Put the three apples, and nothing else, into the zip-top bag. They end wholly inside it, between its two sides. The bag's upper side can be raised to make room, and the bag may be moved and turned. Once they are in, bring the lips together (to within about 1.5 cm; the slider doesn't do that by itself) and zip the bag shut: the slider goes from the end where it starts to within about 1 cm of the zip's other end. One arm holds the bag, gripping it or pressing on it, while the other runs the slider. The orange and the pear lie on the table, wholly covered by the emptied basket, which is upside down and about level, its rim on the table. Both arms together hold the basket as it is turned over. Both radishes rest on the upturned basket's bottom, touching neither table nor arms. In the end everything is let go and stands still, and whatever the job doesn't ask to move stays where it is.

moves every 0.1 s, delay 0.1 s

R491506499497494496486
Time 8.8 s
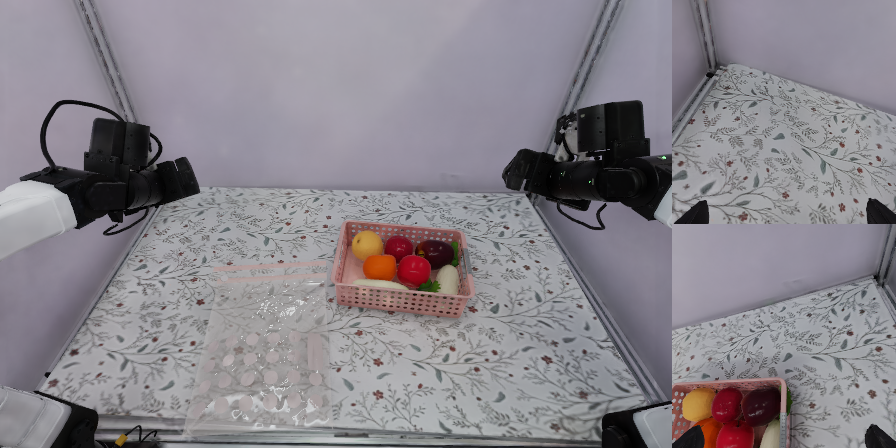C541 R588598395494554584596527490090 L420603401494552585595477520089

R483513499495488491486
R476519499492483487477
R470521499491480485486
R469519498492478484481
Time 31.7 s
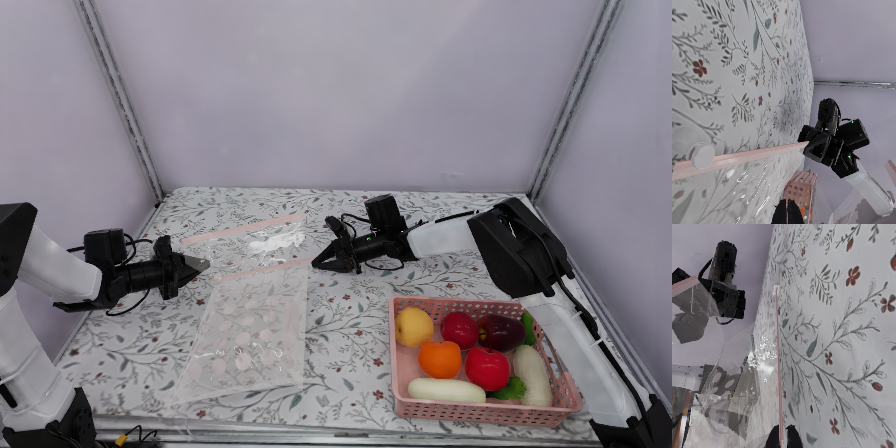C541 R486654395405528485523593527002 L430646390579528555523404516000

R501505499 L506488485499503496500
R501505499 L493489482499504496500
R501505500 L479486477500504497500
R501505500 L479485477501504497500
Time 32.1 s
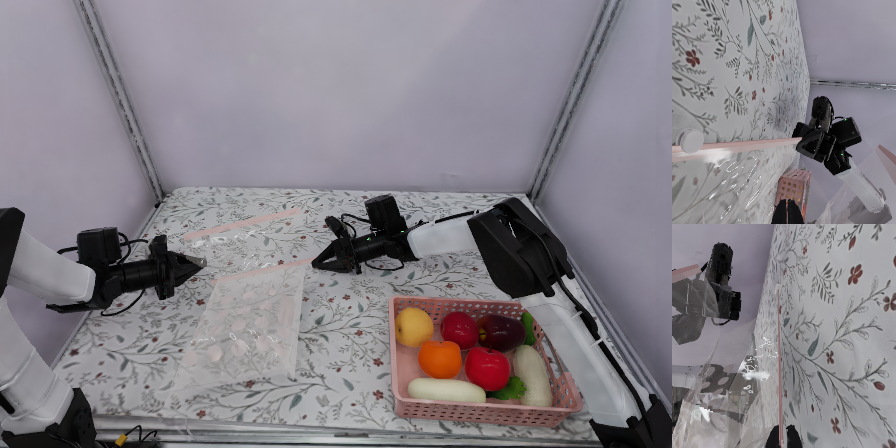C541 R486654394405528485523594527002 L425644388578528556521404519000

R500490500498503499500 L485473475502504498500
R499475499498505499500 L494463473501504498500
R499469498499508499500 L499452475501503498500
R498465500500510500500 L500445479502501498500
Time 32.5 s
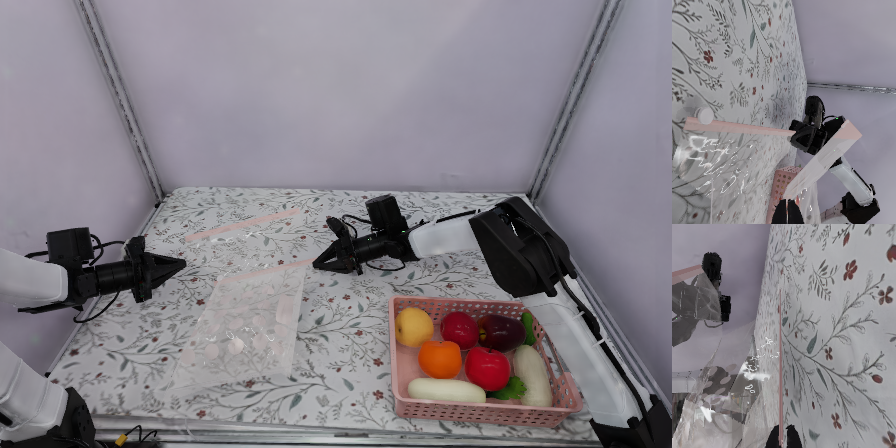C541 R487652394405530488527594522002 L421635383577527557521404517000

R495466500502511501500 L505450481500500498500
R493473499503508503500 L506470483496500497500
R491475499504508504500 L505475485495499496500
R491476500506508505500 L503477488494499496500
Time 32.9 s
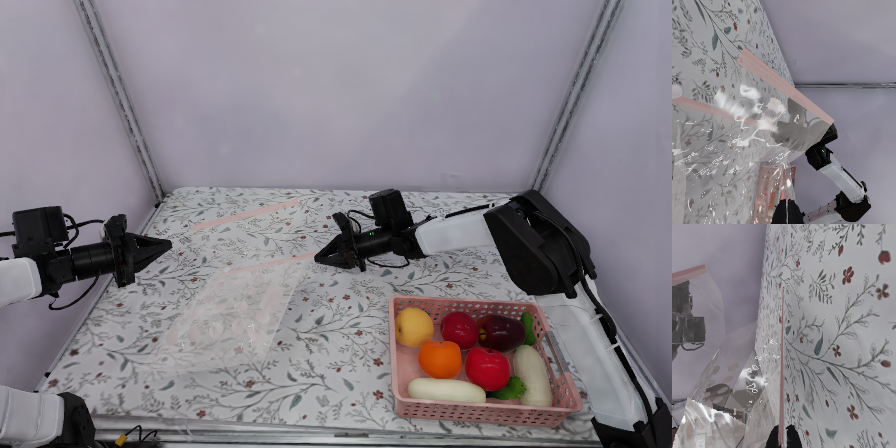C541 R488649393406534498533593516002 L421621379577525559521403514000

R492475501506509506500 L502475490495498497500
R491471501508508506500 L501473492497498498500
R491470503508507507500 L501478492497498498500
R492471504508505507500 L501485493497498498500
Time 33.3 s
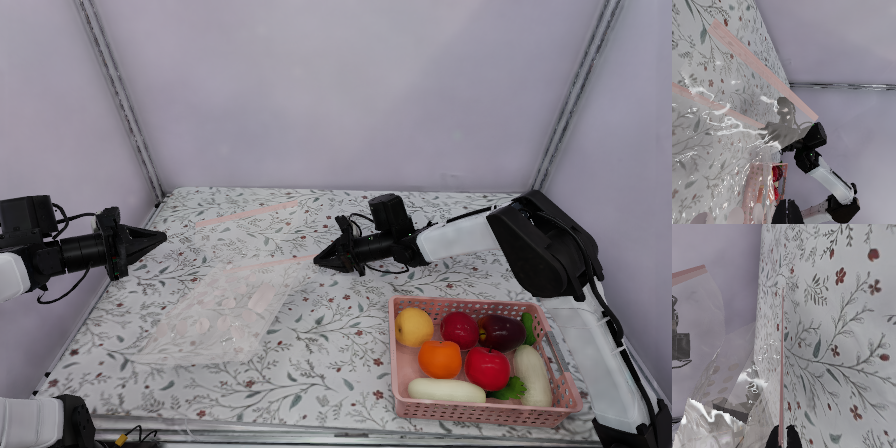C541 R487648392406535506535593513002 L422614377577525559520403515000

R492472503508504507500 L501489494496497498500
R493474502507503506500 L501491496497498498500
R492472500507505506500 L500492497
R491469498508508507500 L500494498
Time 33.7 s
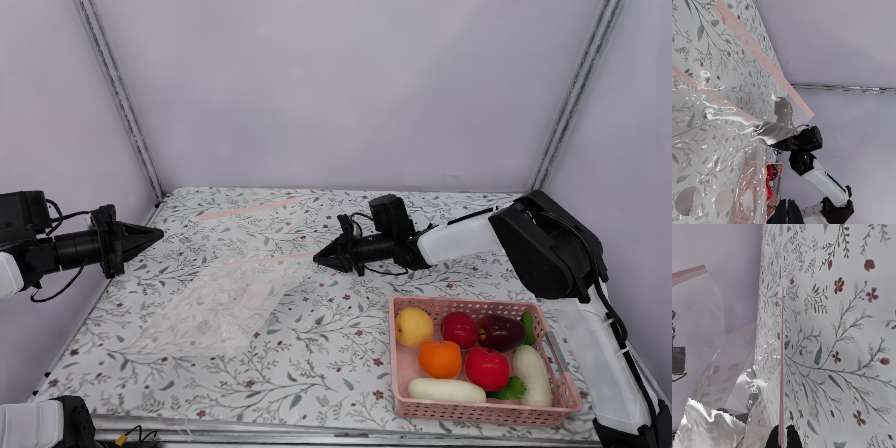C541 R487648393407535512537592512002 L422612376576525560518403517000

R490467498508511507500 L500496498
R489465499509511507500 L501496498
R490466503509508508500 L501496499
R493469505508505508500 L501496499
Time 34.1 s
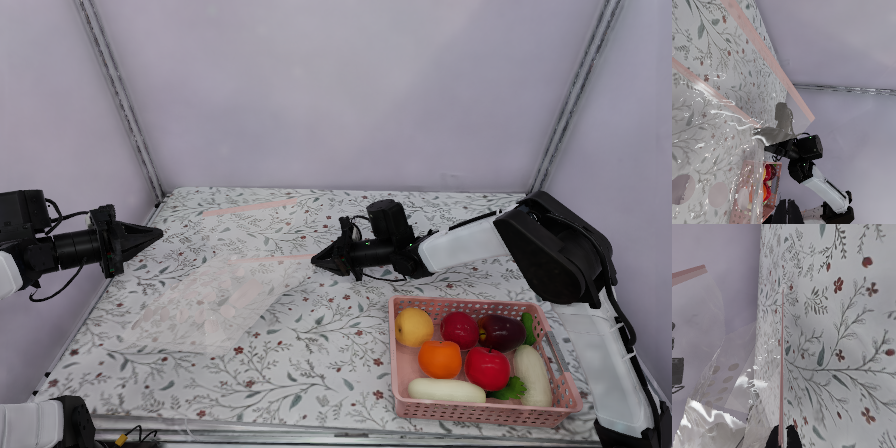C541 R486645390409535520538592510002 L422612376576525560518403518000

R495473506507502507500 L501496499
R495476505507501506500 L500498500
R495475503507500506500
R494475503507499507500
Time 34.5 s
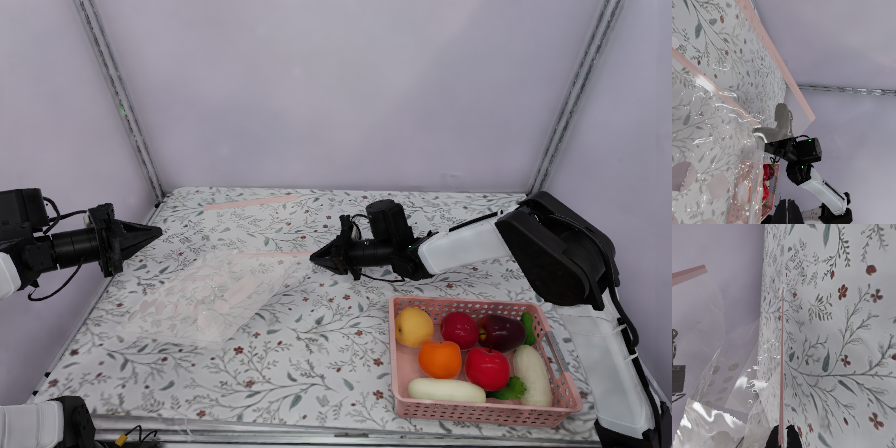C541 R486645391409535523538592510002 L422611376576525560517403518000

R495477502506499506500
R495480501505499505500
R496487500503499503500
R497493500
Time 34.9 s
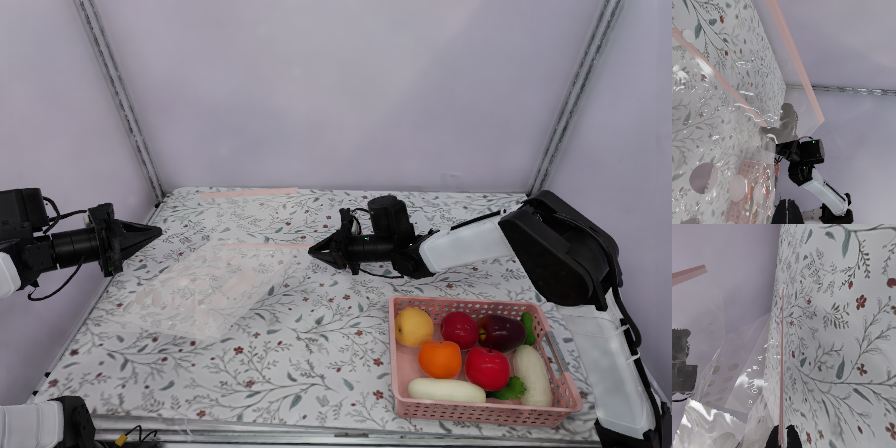C541 R485640392408529525533593514002 L422611376576525560517403518000

R498498500
hold
hold
hold
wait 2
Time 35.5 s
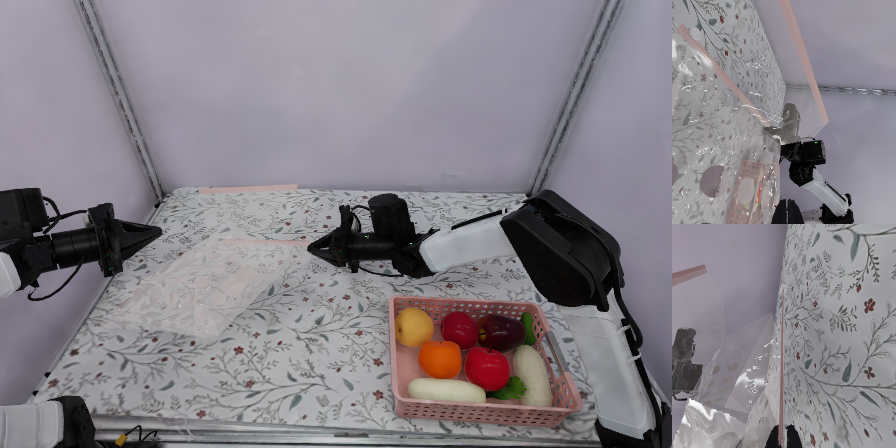C541 R485638392407528525533593515002 L422611376576525560517403518000

R499502499
R500504499
R500504499
R500504499
R500504499
R500504499
R501504500
R501504500
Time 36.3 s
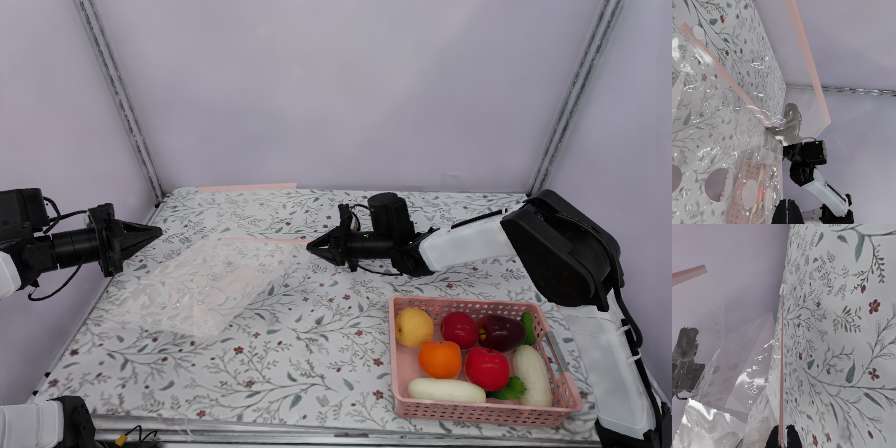C541 R485638392407528524532593515002 L422611376576525560517403518000

R500503500
R500503500
R500502500
R500502500
R500502500
R499502499501508500500
R498502497502515500500
R498502495503522500500
